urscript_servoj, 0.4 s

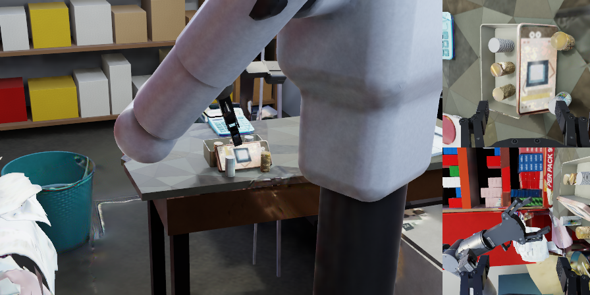R joints 54 87 -116 -86 133 24 66, 317 -345 163, 64 76 -12, -9 -8 -99, 72. L joints -42 5 63 -82 35 23 -59, 418 -174 106, 25 -54 -80, -75 42 -51, 72. Camera -447 791 569, 63 -68 -37, -73 -68 0
servoj([0.9477, 1.5267, -2.0222, -1.4987, 2.3202, 0.4167, 1.1445]) # right
rq_move(2) # right
servoj([-0.7267, 0.0857, 1.0932, -1.4265, 0.6040, 0.4019, -1.0353]) # left
rq_move(2) # left

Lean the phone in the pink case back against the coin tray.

rq_move(0) # right
servoj([-0.8337, 0.0724, 1.1096, -1.3355, 0.4855, 0.3970, -1.1021]) # left
rq_move(0) # left
